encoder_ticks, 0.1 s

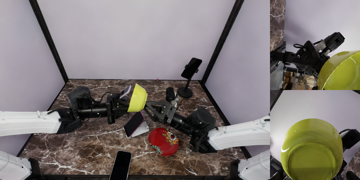R joints 60 83 28 75 -13 65, 191 -45 291, 32 89 33, 56 10 -82, 80. L joints -50 80 42 36 34 -101, 201 21 264, 11 -99 -2, 22 0 98, 4. Camera -144 5 660, 76 0 -65, 0 -100 1
2728,2992,2363,2900,1895,2787,80,1483,2960,2523,2462,2437,898,4

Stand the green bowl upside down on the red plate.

2734,3009,2397,2893,1913,2778,80,1483,2960,2523,2462,2437,898,0
